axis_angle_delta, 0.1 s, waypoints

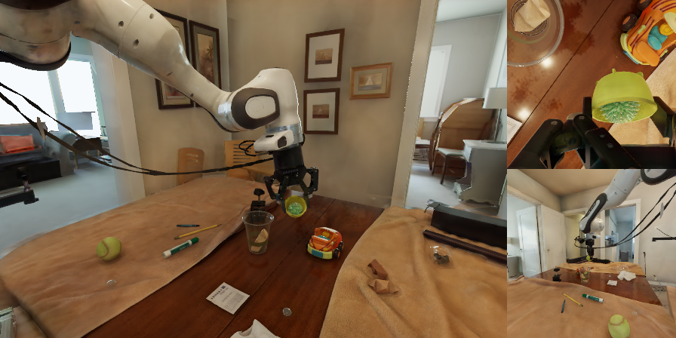R 675 -66 173, 10 -15 -98, 79 -59 17, 59. Camera 192 -445 445, 64 72 -27, 75 -66 -1

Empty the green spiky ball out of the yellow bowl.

position: 0.1 -1.6 0.1; rotation: 0.80 -0.11 0.59 1.9; gripper: 1.9
